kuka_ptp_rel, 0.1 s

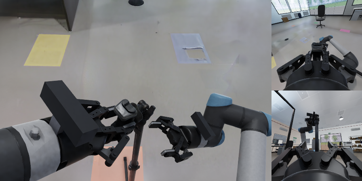R joints -197 -75 64 52 -47 -211, 369 -49 698, -33 81 49, 93 38 1, 85. L joints -259 -108 41 -78 -60 -13, 303 51 893, 62 -60 -50, -73 -68 -9, 35. Camera 86 28 1242, 64 -1 -76, 4 -100 4

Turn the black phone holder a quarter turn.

L: PTP_REL {A1 7.88, A2 0.45, A3 1.85, A4 -4.19, A5 -7.74, A6 -5.11}
L: GRIP(0.4)
